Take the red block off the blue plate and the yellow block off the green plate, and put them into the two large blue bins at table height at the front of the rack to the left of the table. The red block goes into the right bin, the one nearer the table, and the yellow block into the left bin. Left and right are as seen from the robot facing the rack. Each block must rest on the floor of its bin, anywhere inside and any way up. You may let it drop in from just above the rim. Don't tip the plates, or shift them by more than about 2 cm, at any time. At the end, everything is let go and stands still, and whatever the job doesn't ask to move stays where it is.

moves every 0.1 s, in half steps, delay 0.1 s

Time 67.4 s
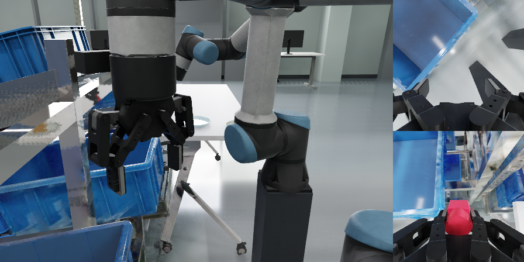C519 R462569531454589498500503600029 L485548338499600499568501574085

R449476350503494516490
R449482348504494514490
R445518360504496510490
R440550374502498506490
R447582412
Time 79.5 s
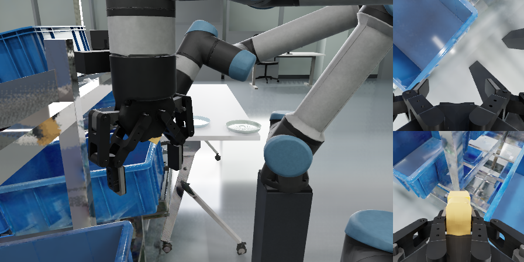C519 R469561420453579460441506581029 L485548338499600499568501574085

R476502339500492508490
R476500339500494506490
R474500339
R474500339
R472508339
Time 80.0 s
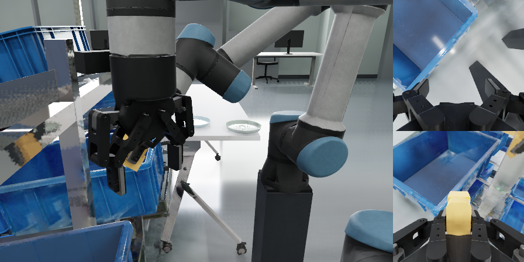C519 R463561384452577458438504578029 L485548338499600499568501574085

R470516341
R459546354
R453570366
R453592400
R457592424
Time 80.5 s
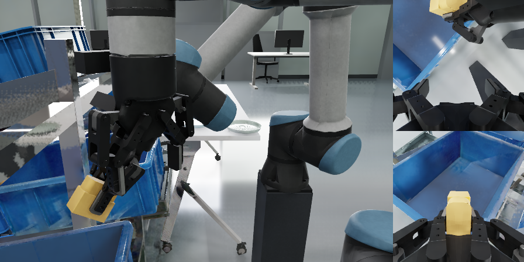C519 R455572353452577458438504578029 L485548338499600499568501574085

R467576459
R475556471
R488528488
R494512492
hold
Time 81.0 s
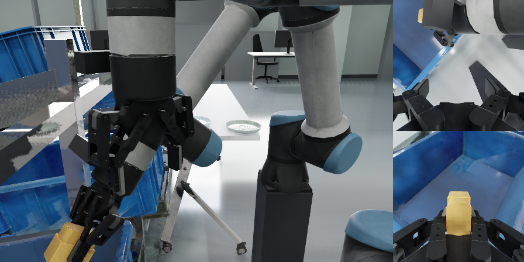C519 R450583347452577458438504578029 L485548338499600499568501574085

hold
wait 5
R500500500500500500540
R500498500500500500540
R508488506500500500540
R516476513500500500540
